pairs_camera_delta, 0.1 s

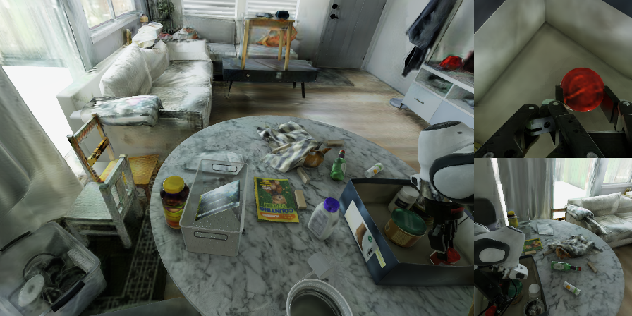R 556 247 611, 26 94 24, -79 35 -50, 43. Camera 595, 5 -78 -63

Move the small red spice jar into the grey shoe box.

grip=-34
